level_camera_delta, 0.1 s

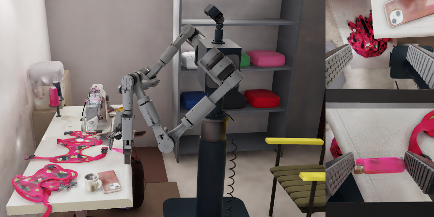R -234 808 1588, -20 84 -51, -93 0 36, 74. L -141 668 1241, -3 100 1, -5 -1 100, 81. Base. Camera 846, 0 34 94, 100 0 0

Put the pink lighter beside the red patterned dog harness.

R494514496500500501496 L500500500 B500500500
